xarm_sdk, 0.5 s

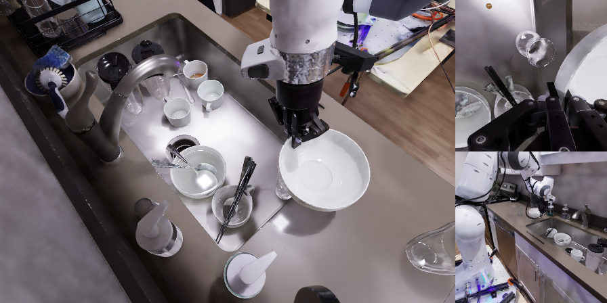R 633 244 99, 2 25 -97, 12 96 25, 8. Camera 903 339 536, -31 -34 -89, -74 67 0
arm.set_servo_cartesian([633.5, 244.4, 98.8, 165.6, -0.8, 173.2])
arm.set_gripper_position(75)

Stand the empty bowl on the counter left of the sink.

arm.set_servo_cartesian([678.8, 369.5, 80.3, 167.2, 0.2, 166.9])
arm.set_gripper_position(1)
